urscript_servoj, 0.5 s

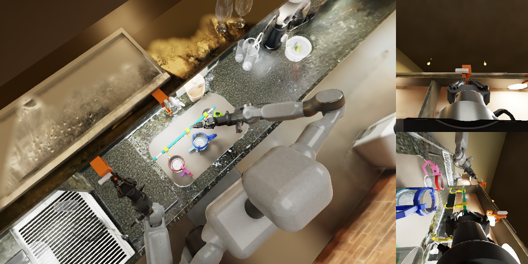R joints 7 12 -78 114 -33 16 33, 423 -60 210, 44 90 1, 0 -1 100, 12. L joints -88 39 147 -124 -16 -39 -42, 425 344 381, 74 6 67, 8 -100 1, 10. Camera 132 133 1272, 23 -18 -96, -62 -79 0
servoj([0.1243, 0.2080, -1.3629, 1.9924, -0.5761, 0.2810, 0.5836]) # right
rq_move(221) # right
servoj([-1.5365, 0.6722, 2.5677, -2.1689, -0.2809, -0.6845, -0.7271]) # left
rq_move(226) # left

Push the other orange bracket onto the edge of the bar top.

rq_move(255) # right
servoj([-1.5205, 0.6692, 2.5418, -2.1803, -0.3260, -0.6539, -0.6860]) # left
rq_move(255) # left
